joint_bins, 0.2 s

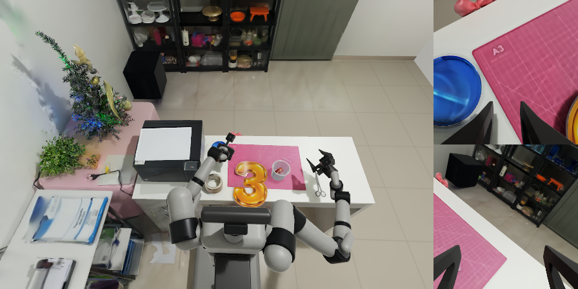R joints 25 61 27 -95 37 -27 -42, 462 -440 198, 87 47 -14, 48 -77 42, 75. L joints -11 8 -26 -100 12 62 -2, 550 6 90, 56 -33 -76, -51 -86 0, 24. Camera -178 29 1232, 56 4 -83, 4 -100 -2

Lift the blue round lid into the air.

128 128 128 128 128 128 128 215 127 130 130 133 127 122 124 68
